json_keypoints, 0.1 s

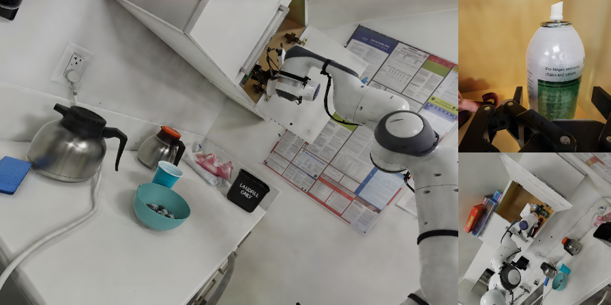R 922 10 590, 97 23 -11, 23 -97 -2, 88. Camera 68 667 380, 70 -70 -14, -53 -65 54
{"arm": {"points": [805.8, -17.6, 603.5, 909.7, 62.0, 591.5, 934.1, -42.8, 589.3]}}

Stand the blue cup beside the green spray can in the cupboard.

{"arm": {"points": [731.8, -32.5, 605.0, 833.7, 48.9, 588.5, 860.2, -55.0, 588.2]}}
